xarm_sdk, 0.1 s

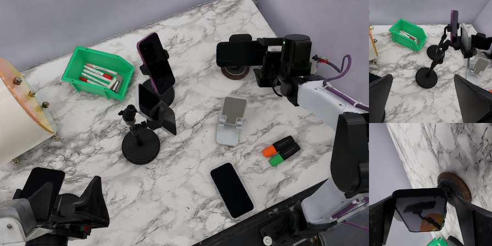R 469 -435 90, 70 -31 -64, -59 25 -77, 90. L 264 129 340, 92 -36 -13, -32 -91 26, 90. Camera 121 -16 853, 30 -15 -94, -41 -91 1
right.set_servo_cartesian([469.0, -434.9, 90.1, -130.0, -0.4, -113.5])
right.set_gripper_position(843)
left.set_servo_cartesian([264.2, 129.4, 339.8, 117.5, -73.1, 41.9])
left.set_gripper_position(850)

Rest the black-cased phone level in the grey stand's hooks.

right.set_servo_cartesian([471.6, -434.1, 96.4, -128.6, 0.0, -113.4])
right.set_gripper_position(846)
